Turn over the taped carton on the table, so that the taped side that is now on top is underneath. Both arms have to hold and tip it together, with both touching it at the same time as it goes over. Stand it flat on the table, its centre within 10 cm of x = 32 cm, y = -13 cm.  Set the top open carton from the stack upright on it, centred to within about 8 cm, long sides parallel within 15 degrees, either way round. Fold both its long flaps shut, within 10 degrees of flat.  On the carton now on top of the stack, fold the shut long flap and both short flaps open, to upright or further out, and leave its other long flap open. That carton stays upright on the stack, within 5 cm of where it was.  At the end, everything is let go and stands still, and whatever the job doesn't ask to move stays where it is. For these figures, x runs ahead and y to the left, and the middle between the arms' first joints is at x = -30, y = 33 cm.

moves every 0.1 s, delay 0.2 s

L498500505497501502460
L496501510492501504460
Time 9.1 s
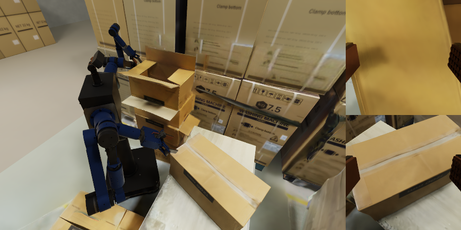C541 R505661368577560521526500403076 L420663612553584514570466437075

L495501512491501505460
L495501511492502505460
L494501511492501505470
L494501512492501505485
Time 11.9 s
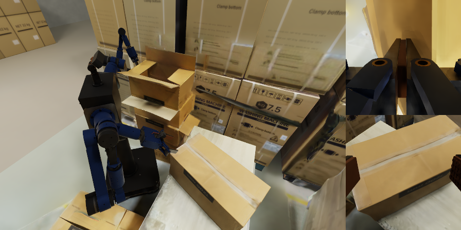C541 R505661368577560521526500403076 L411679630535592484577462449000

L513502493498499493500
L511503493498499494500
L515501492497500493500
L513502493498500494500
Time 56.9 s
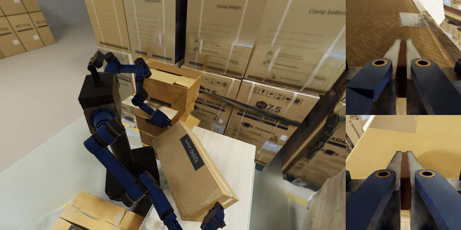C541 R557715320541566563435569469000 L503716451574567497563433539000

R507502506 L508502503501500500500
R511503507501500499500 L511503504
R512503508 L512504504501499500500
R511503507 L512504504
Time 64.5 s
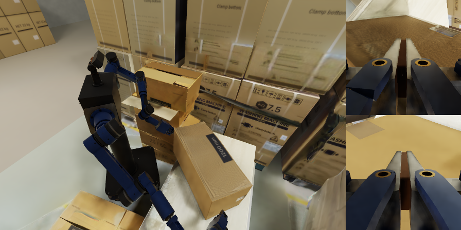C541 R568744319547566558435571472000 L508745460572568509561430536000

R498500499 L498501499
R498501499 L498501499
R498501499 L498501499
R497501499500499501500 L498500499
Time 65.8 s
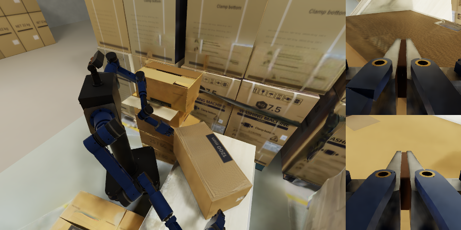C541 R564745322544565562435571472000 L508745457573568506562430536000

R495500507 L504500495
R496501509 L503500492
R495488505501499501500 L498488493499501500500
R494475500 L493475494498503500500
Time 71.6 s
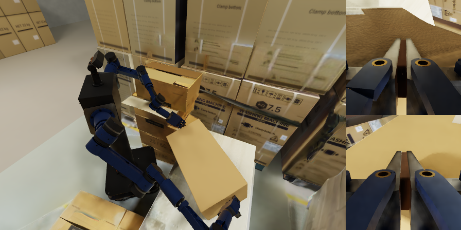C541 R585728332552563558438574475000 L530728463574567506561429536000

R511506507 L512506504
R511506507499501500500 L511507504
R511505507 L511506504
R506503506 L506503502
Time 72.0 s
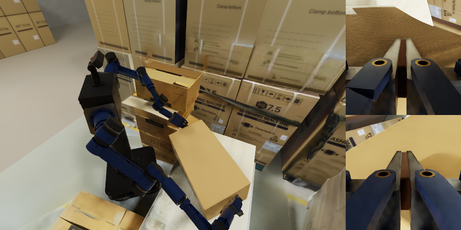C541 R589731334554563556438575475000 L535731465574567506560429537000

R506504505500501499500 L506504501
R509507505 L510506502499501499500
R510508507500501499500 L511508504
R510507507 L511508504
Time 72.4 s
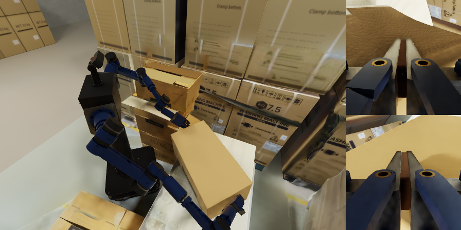C541 R593733336555563555439575476000 L539733466575566505560429537000

R510507507500501500500 L510507504500501499500
R511506507499501500500 L510507504
R511507508499501499500 L511507504
R510507507 L511507504499501500500
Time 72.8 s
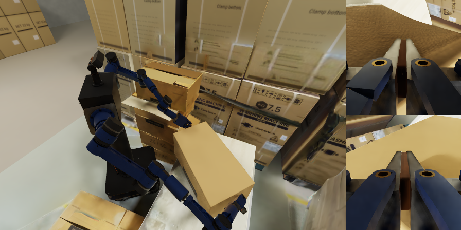C541 R598736338557563553439575476000 L543736468575565504560429536000

R505504505 L506504501
R503500497500501500500 L499501506501498500500
R505500490499503500500 L495500510503497501500
R505500487498503499500 L495500511503497502500
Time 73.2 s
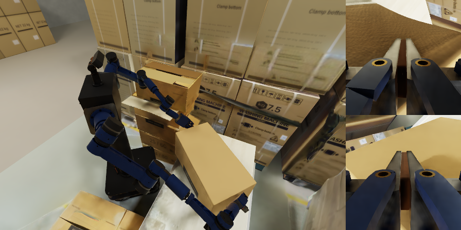C541 R601738339558563552440576476000 L545738470575566504560429536000

R503500492 L497499508
R494484492501499501500 L491483503502498500500
R488467488502497501500 L483468502504496501500
R486462486501497500500 L481462499503496501500
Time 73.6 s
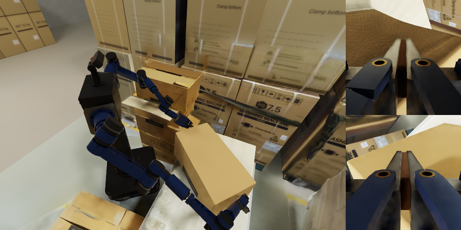C541 R600736337558563552439576477000 L542736472574567509560428535000

R484462487501498500500 L480461495502497500500
R482464489502498500500 L480463494502499500500
R480465491502497501500 L480463492502500500500
R478465491502498501500 L479462491
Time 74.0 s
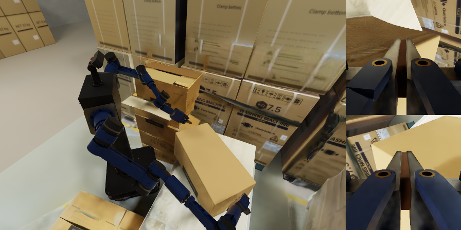C541 R593720332555562556439576476000 L533720471573567515560428535000

R477464491502498500500 L478463490501499499500
R487481495 L489479494
R498495497 L498494497
hold
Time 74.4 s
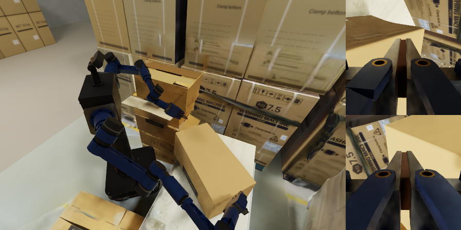C541 R585706328554561559440576476000 L526706469573566518558426535000

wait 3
L500497505500499501500
L499488519502497503500
L497476536504495506500
L493463551504494509500
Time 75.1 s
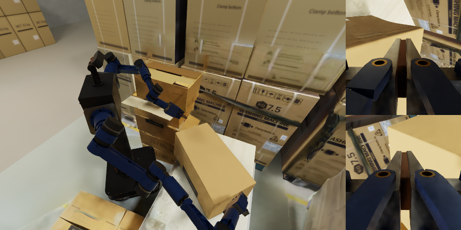C541 R585707328554561559440576476000 L525705472571568520559428535000

L484453562504493512500
L473446568504493514500
L459440568503495517500
L446438566502497519500
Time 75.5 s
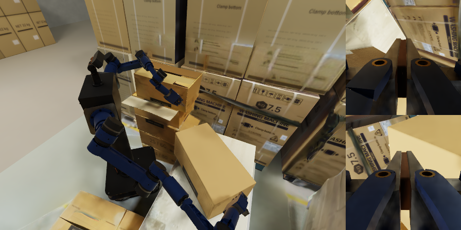C541 R585707328554561559440576476000 L517687497555577532569437536000

L436439562501499519500
L430444556500502519500
L427448550498505518500
L432456542498506516500
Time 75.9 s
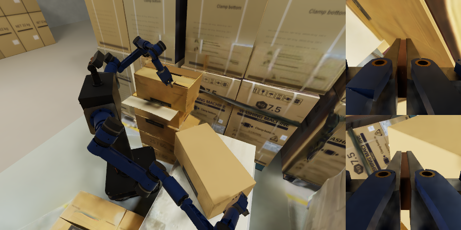C541 R585707328554561559440576476000 L489663524529589535585460534000

L442465535498505513500
L454475525498505510500
L474486513498504505500
L492494506
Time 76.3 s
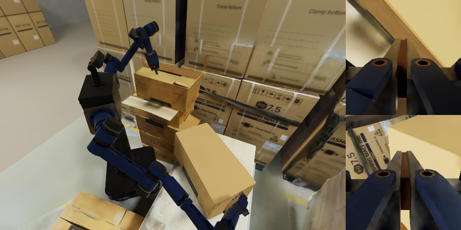C541 R585707328554561559440576476000 L463647538512594530594479527000

L498499501
hold
hold
hold
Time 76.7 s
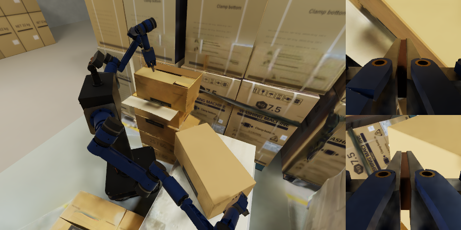C541 R585707328554561559440576476000 L461646540511595529595481526000

L501499502
L502498508498498501500
L503496516496497502500
L504495524494496502500
L505494531491495502500
L504495538489494502500
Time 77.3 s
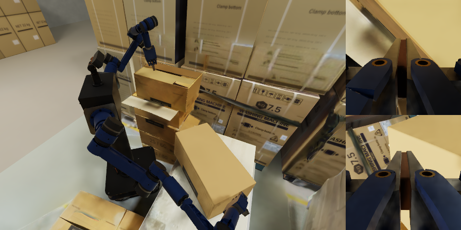C541 R585707328554561559440576476000 L462644546509597525594484531000

L503496545488492502500
L501498550487492502500
L497500554486491502500
L492503558486490502500
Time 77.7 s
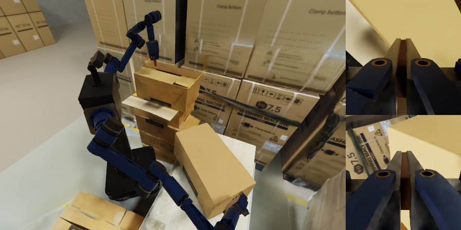C541 R585707328554561559440576476000 L464642564504600508591493542000

L488507559485490501500
L484510560485489501500
L479512558486488500500
L474514556486488499500
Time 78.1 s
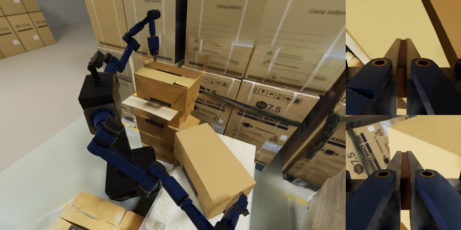C541 R585707328554561559440576476000 L459645589502599487584505554000

L470516553486488499500
L467518549487488499500
L466518543488488498500
L465518537489489497500
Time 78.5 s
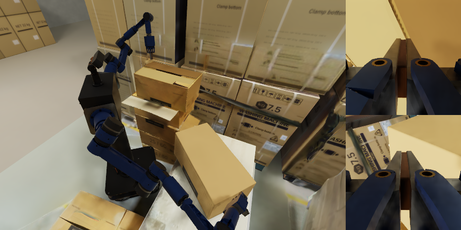C541 R585707328554561559440576476000 L447651612508594468574516566000

L465517531491490497500
L468515525492490498500
L472513520493492498500
L476511515495494498500
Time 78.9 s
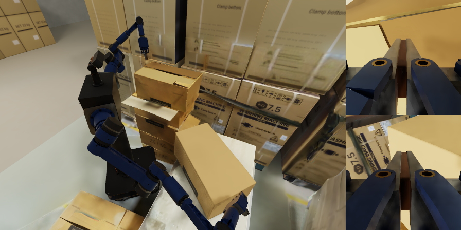C541 R585707328554561559440576476000 L432658626517589457564523573000

L482508511497495499500
L490505506498497500500
L497502502
hold
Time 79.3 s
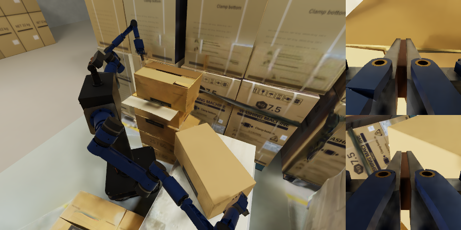C541 R585707328554561559440576476000 L425662630521586454559526576000

hold
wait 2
R498499496
R493495485499502500500
R486490471499503499500
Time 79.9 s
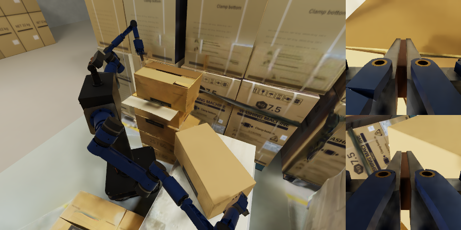C541 R585707328554560559440576476000 L424662630521586453559527576000

R479484458498504498500
R470477448496505497500
R464469445495505496500
R458461445493503496500
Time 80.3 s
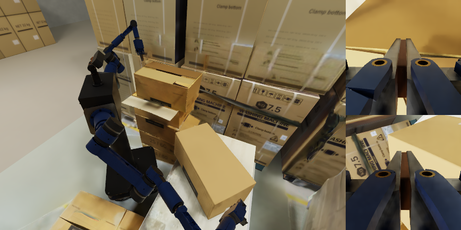C541 R577700312558560555441578478000 L424662630521586453559527576000

R454452450491501496500
R454445462489499497500
R453442475486496498500
R454440491485493499500
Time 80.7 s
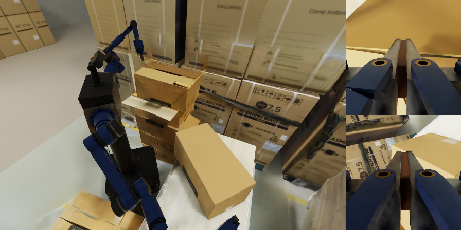C541 R558679292563562547446578469000 L424662630521586453559527576000

R455444506484490501500
R460451520484488503500
R462459532484485505500
R465470540485483508500
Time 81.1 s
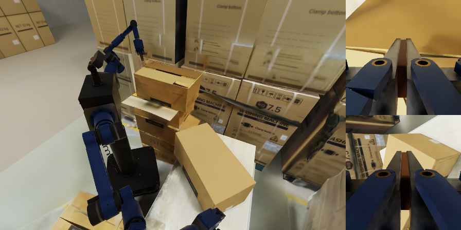C541 R539655295557572541452569446000 L424662630521586453559527576000

R467481542486483510500
R470489541487484511500
R472494540489484512500
R476499535491486512500
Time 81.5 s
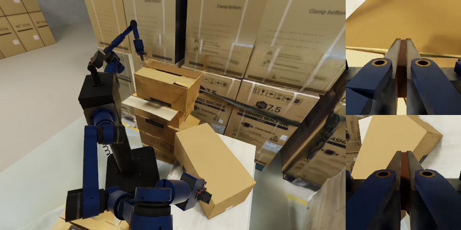C541 R524645313536586537461550422000 L424662630521586453559527576000

R480502527493489510500
R485503519495492507500
R491502511497495504500
R497501503
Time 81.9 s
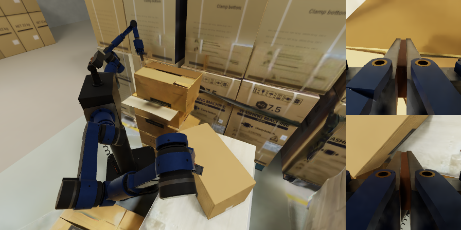C541 R515645325517593533470536412000 L424662630521586453559527576000

hold
hold
hold
hold
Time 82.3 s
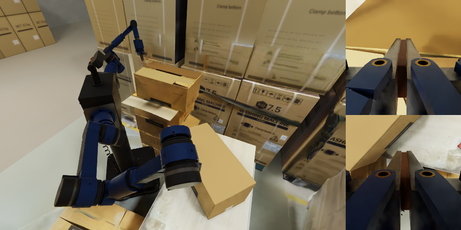C541 R514645326515594532471535411000 L424662630521586453559527576000

R503498503
R511494510500499498500
R521488519499497495500
R530483531499496494500
R538481543499494493500
R545480558500492492500
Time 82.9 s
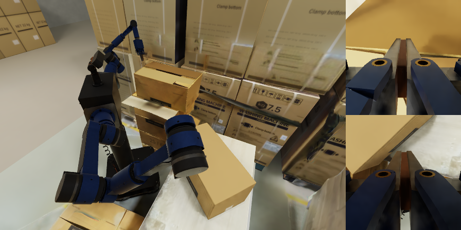C541 R523640334520593532476536410000 L424662630521586453559527576000

R547481573501491492500
R547485588503490493500
R546492601505490494500
R541500615507490496500
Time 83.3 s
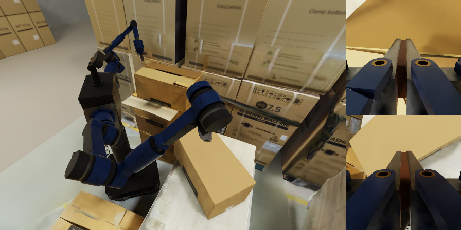C541 R543632365527589538493541409000 L424662630521586453559527576000

R533509625509489498500
R525518630511490501500
R516528633513492504500
R506535632514493506500
